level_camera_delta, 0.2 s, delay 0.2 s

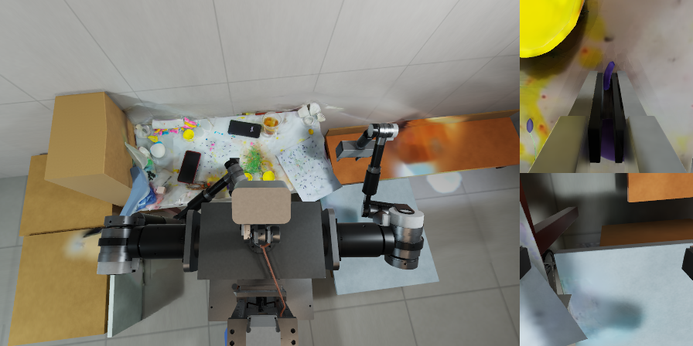R 416 1152 432, 1 100 -1, 100 -1 3, 82. L -104 1212 323, -1 100 -1, 1 -1 -100, 4. Camera 1227, 0 95 30, 100 0 0

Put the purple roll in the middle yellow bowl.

R499502499 L515461512501490489497
